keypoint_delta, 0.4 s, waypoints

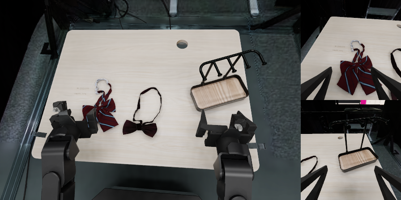R 169 527 170, 5 33 94, 100 2 -6, 99. L -270 567 201, 0 54 84, 100 -2 1, 84. Camera 666, -6 92 39, 100 7 0

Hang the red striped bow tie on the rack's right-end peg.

L525499532475529485497530470
